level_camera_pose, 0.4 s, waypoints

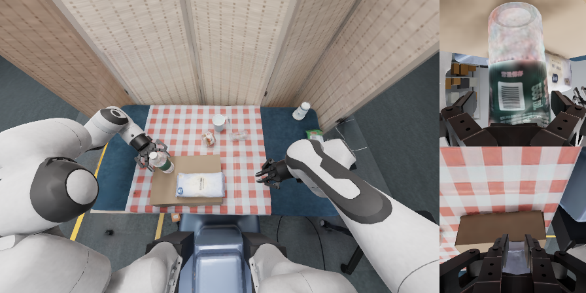R 175 663 141, -60 80 -8, 2 -9 -100, 20. L -279 672 210, 68 36 -64, 70 -4 72, 85. Camera 873, -1 91 40, 100 1 0
R544666285440580492502491400020 L430668302568536436570496572085

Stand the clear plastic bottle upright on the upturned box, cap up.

R544666285440580491502491400020 L420661311568536436570496572085
